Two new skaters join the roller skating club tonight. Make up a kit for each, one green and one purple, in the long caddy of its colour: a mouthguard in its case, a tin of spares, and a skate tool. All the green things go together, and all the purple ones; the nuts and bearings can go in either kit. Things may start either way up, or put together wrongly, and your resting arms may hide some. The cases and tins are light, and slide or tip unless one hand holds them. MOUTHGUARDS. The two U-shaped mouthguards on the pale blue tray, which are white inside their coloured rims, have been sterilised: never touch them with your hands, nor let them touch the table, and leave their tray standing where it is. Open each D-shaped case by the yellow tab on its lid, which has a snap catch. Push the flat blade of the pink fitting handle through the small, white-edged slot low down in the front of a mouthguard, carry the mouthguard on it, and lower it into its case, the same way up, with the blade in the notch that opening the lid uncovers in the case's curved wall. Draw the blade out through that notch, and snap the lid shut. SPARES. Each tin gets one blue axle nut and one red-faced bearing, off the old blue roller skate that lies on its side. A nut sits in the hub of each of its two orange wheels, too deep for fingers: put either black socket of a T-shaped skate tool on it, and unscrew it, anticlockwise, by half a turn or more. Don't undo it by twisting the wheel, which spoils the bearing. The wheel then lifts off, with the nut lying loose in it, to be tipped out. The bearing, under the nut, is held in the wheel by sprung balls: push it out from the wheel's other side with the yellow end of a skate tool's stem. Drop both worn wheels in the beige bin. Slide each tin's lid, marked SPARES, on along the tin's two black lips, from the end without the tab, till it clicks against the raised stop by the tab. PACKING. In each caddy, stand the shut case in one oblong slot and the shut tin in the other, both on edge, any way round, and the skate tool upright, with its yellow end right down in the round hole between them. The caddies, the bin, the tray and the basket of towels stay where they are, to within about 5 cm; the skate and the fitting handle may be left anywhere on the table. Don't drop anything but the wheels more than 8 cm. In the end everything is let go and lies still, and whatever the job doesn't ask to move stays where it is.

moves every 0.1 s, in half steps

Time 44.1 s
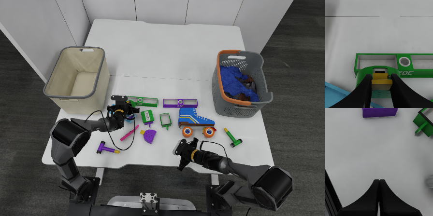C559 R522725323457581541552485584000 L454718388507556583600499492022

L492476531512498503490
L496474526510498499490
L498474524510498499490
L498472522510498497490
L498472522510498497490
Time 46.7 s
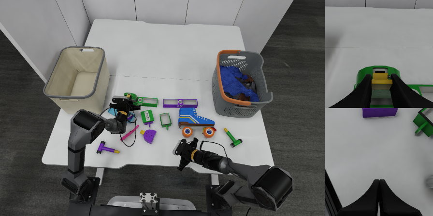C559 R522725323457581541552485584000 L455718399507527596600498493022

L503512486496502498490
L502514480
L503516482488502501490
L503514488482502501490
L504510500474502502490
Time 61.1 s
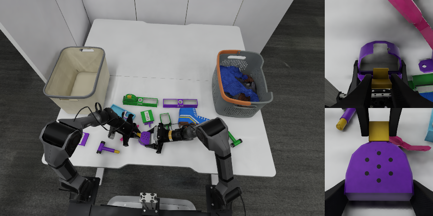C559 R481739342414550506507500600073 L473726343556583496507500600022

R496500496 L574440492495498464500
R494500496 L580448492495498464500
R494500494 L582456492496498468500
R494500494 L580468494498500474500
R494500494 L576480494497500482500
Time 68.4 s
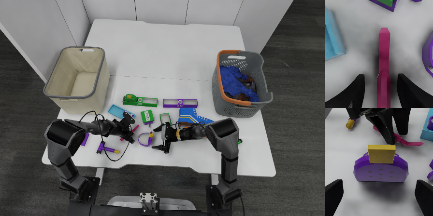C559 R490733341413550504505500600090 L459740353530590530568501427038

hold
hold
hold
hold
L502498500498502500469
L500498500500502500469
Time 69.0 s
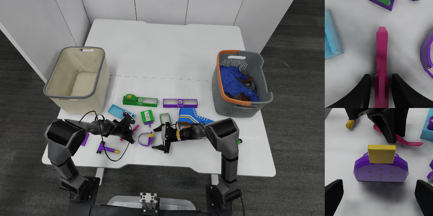C559 R490733341413550504505500600090 L460740352531591529568500427019

L500498502500502500483
L500498504502500500494
L500498504500500500494
L500498504500500500494
L500498504
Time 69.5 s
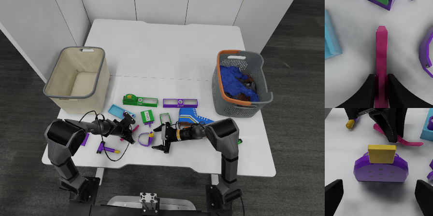C559 R490733341414550504505500600090 L460740352531591528567500426014

hold
hold
hold
hold
hold
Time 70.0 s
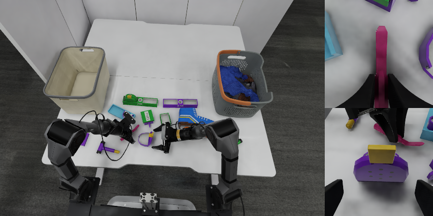C559 R490733341413550504505500600090 L460740352531591529567500426014

L498490500
L498480500
L487462487498496500490
L476446478496492498490
L442444444484482499490
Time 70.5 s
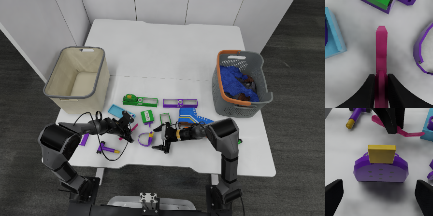C559 R490733341414550504505500600090 L458734350531591527569498428014

L409454411470472500490
L400480419455466511490
L406498445444466522490
L432508507449472536490
L456512557457480547490
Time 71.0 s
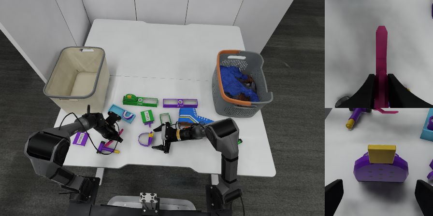C559 R490733341413550504505500600090 L441731342515599501584488447014

L480514582475486544490
L496512583487492537490
L504508556494496523490
L511504533497500510490
L511502517
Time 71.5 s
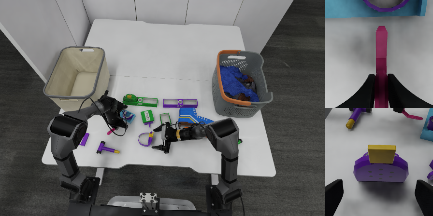C559 R490733341414550504505500600090 L440733356496600493588500452014

L511500511
L508500505
L506500502
L506500500
L506500500
L506500500
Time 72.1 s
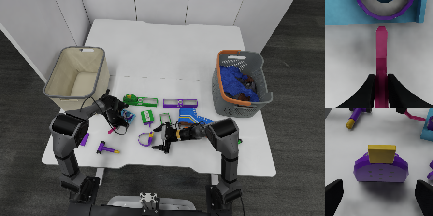C559 R490733341414550504505500600090 L441733357496600493587500452014

hold
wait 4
L502502502
L502502504498498500490
L502502504
hold
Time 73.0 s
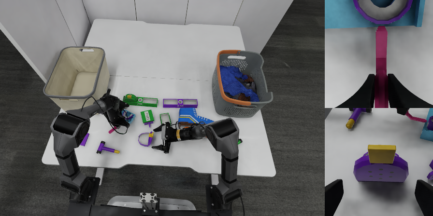C559 R490733341414550504505500600090 L442733358496600493587500451015

L502500502
L502500506
L505500508
L507500508
L507500508
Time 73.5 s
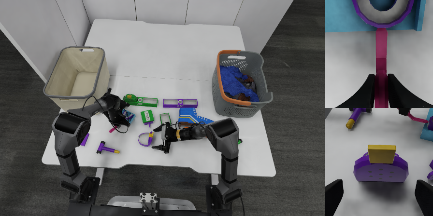C559 R490733341414550504505500600090 L442734359495600492588500452015

L507498512
L505498510
L502498504
hold
hold
R514486499500504500500 L505500508
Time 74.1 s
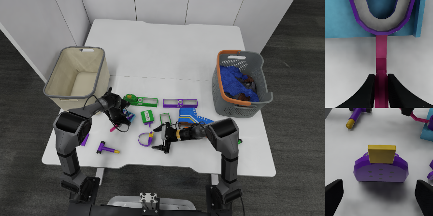C559 R490733340414550504505500600090 L443733360495600492588500452015

R528470500502508502500 L509500517
R552442500508516503500 L514498523
R568418501512520505500 L516498525
R582400502518526505500 L511498517
R589390503525530506500 L505500508
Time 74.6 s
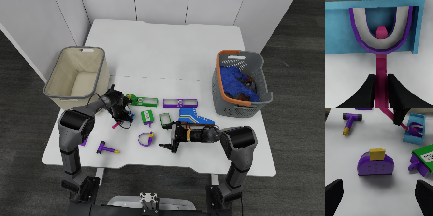C559 R503720340414548519518494598090 L445733365495600492587500452015

R600388502531536506500 L500496500
R610392502532540504500 L500490498
R604418502526540502500 L498480496
R594444501520538500500 L496468494
R556474500510524499500 L497458486504508500490
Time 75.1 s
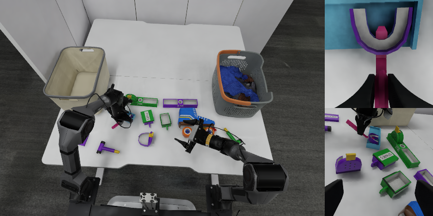C559 R523702341422540549544478587090 L445732364495599491587500452015

R526488498506512500500 L498452480504516500490
R508494501 L512460467504544500490
R506496502 L520472452500570500490
R504496504 L528476442500594500490
R504494504 L531476437500604500490
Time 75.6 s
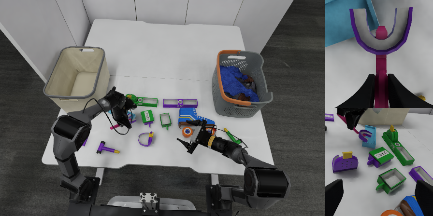C559 R525702340424539551546477586090 L449725356493600494563499422015

R502496502 L531474435502612502490
L533474437504614500490
L528478450504598500490
L521482460504582500490
L510488479504550500490
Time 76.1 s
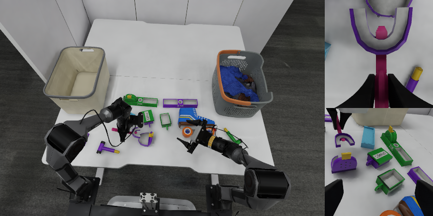C559 R525701341424538552547477585090 L455721344490600498500498400015

L503494492504526500490
L500496498504510500490
hold
L498496500
L498496500
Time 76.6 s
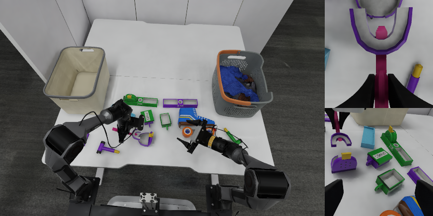C559 R525701341424538552547477585090 L456720343490600500494499400015

hold
hold
hold
hold
hold
L508510501
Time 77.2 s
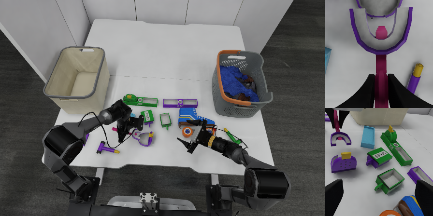C559 R525701341424539552547477585090 L456720343491600501493500400015

L518520501500504500490
L534536501
L544550503498506500490
L542552503
L538546505500502500490
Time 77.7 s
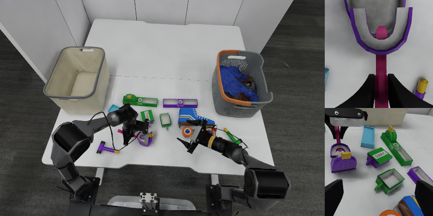C559 R525701341424539552547477585090 L462727343491600501487500401015

L527534506
L515528507
L507524508
L504524506
L502526504
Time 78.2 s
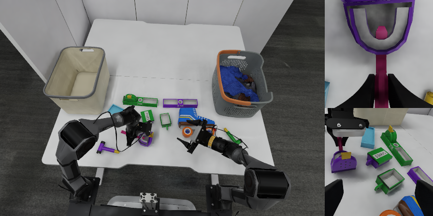C559 R525701341424539552547477585090 L465731344492600502486501401015

L500528500
L498528498
L498530498
L498526498
L498524498
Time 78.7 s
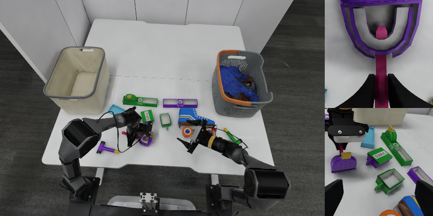C559 R525701341424539552547477585090 L465735344492600502487501401015

L498518498
L498514498
L498510496
L496510496
L492510499
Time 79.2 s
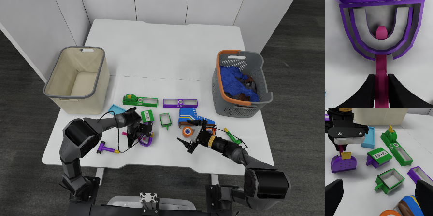C559 R525701341424539552547477585090 L465736344492600502487501401015

L488508499
L482504501
L476504504
L470502506
L467500509
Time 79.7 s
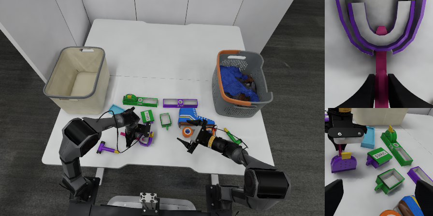C559 R525701341424539552547477585090 L462737344491600502488501401015

L458498507
L454500505
L458492505
L464482503
L472476502
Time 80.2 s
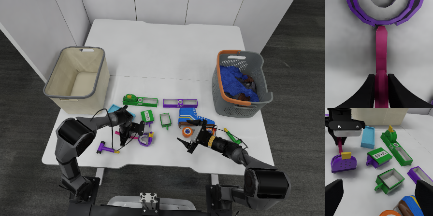C559 R525701341424539552547477585090 L455736345492600502489501401015

L480472502
L488480499
L490488499
L492492499
L494494498
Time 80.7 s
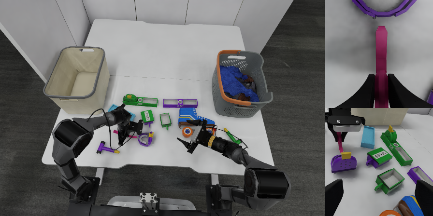C559 R525701341424539552547477585090 L454734346492600502488501401015

L494494498
L494494498
L496494498
L498496500
hold
hold
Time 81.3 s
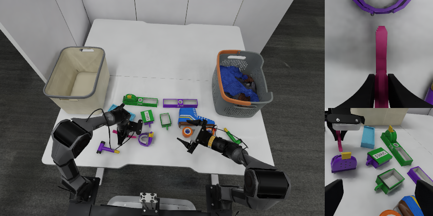C559 R525701341424539552547477585090 L453733345491600502488501401015

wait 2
L494500506508482501490
L487500509516466503490
L475498518528438500490
L470496524538420497490
L468490528545408489490
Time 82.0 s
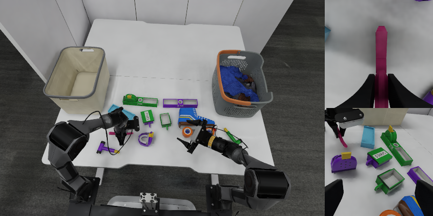C559 R525701341424539552547477585090 L448733347487598512522515404015

L468486530547406482490
L470484530544406475490
L470484532544404469490
L468490530539404463490
L468494528537404459490
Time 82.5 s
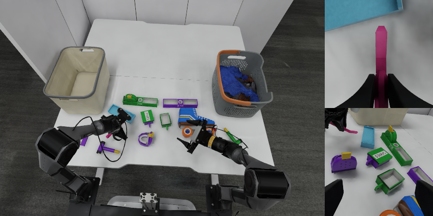C559 R525701341424539552547477585090 L440730353486593533579530447015

L470504528533404455490
L470512526528404452490
L472526526522408452490
L474538524516412453490
L485546515508440467490
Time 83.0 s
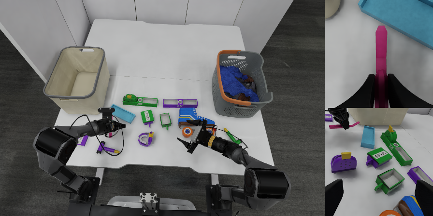C559 R525701341424539552547477585090 L433733359488590542599507512015

L494552506502466480490
L502546500499486490490
L506540498500494494490
L506528496
L504518494
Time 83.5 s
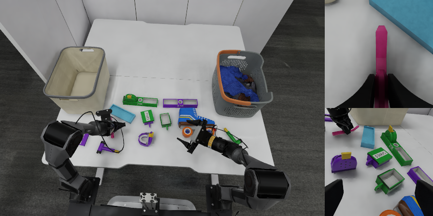C559 R525701341424539552547477585090 L432739360490590543597501522015

L503514492
L503512492
L503512492
L503512492
L503510492
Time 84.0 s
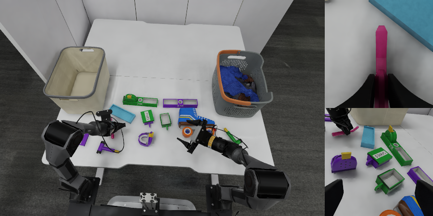C559 R525701341424539552547477585090 L433740360490590542598500522015

L502506496
L502504498
hold
hold
L500500500500502500520
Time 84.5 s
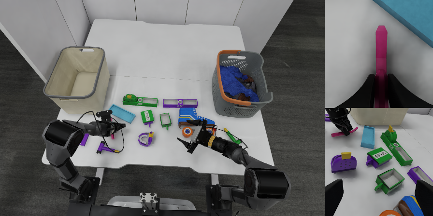C559 R525701341424539552547477585090 L433740359490590541597500522017

L500500500500502500520
L500500500500500500514
hold
hold
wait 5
R478520500490490499460 L502478494
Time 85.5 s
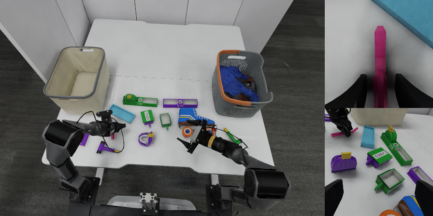C559 R525701341424539552546477586083 L433740359491591541598500522033

R458538499482480495460 L503456490
R424568502471466492460 L505436486
R402588501465456489460 L507428487500502500500
R396596500467454486460 L508448493
R400594500471456484475 L506468502
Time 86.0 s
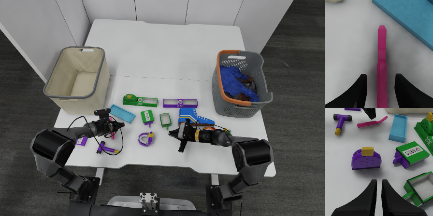C559 R509716341417551523522492597003 L433731356490591540597501522033

R418578498479464486494 L507482508
R432564499485472489500 L507486510
R460538497491484493500 L507486512
R482520497496492496500 L507484512
R494508498 L505488510
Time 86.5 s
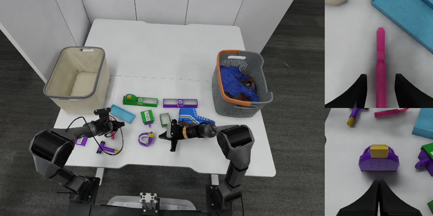C559 R499725340418557507508500600000 L433730356490591541598501522033

R496506500 L504492506
R496506500
R496504500
R498504498
hold
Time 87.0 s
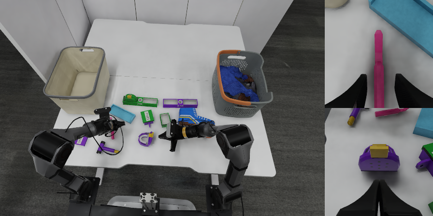C559 R499726340418557506507500600000 L434729357490591541598500522033

hold
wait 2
R488504501
R476508502
R460504503
R448498508
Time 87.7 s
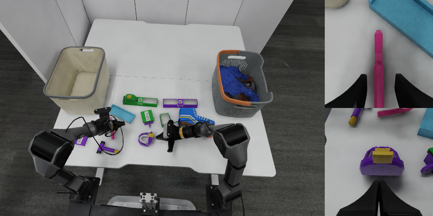C559 R494727340419558504505500600000 L434729357490591541598500522033

R440488509
R438482509
R436484509
R434488509
R436502509
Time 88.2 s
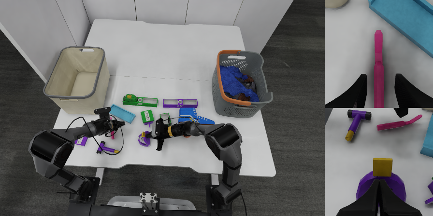C559 R481725341419558504505499600000 L434729357490591541598500522033

R438512509
R450524508
R463532509
R481532507498504498500
R496532506500504494500
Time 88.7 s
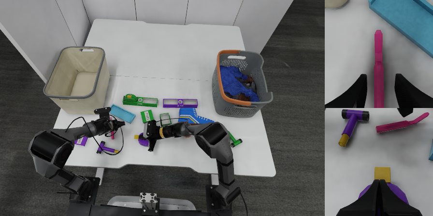C559 R472732341419559504506502600000 L434729357490591541598500522033

R504528506501504492500
R508530505501502492500
R512536503501502490500
R516544503499504488500
R520554500499504484500
